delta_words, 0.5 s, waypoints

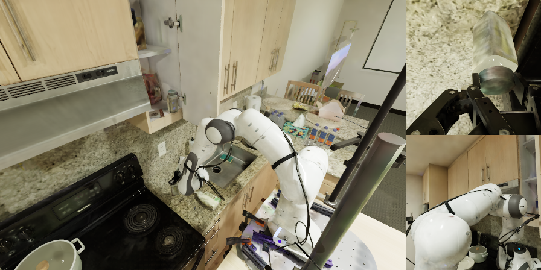R -188 956 887, -43 84 32, -61 -1 -79, 45. Camera 1150, 0 56 83, 100 0 0

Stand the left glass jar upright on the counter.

R left 18 down 62 away 8 tipaway 2 tipleft 2 close 40
